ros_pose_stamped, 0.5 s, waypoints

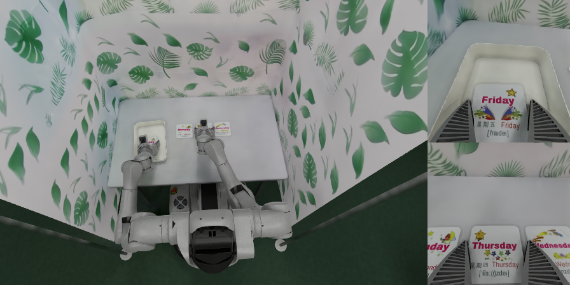R 657 11 16, 69 -2 -72, -1 -100 2, 102. L 565 338 21, 68 12 -73, 18 -98 1, 100. Camera -145 5 1351, 47 -3 -88, -5 -100 1
right_pose: {position: {x: 0.6566, y: 0.0109, z: 0.0163}, orientation: {x: 0.927, y: -0.002, z: 0.374, w: 0.009}}
right_gripper: {position: 0.1019}
left_pose: {position: {x: 0.5655, y: 0.3376, z: 0.0214}, orientation: {x: -0.925, y: -0.085, z: -0.368, w: 0.029}}
left_gripper: {position: 0.0998}

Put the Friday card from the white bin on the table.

right_pose: {position: {x: 0.6552, y: 0.0146, z: 0.0153}, orientation: {x: 0.927, y: -0.001, z: 0.374, w: 0.006}}
left_pose: {position: {x: 0.5660, y: 0.3403, z: 0.0215}, orientation: {x: -0.925, y: -0.085, z: -0.369, w: 0.034}}
left_gripper: {position: 0.0995}
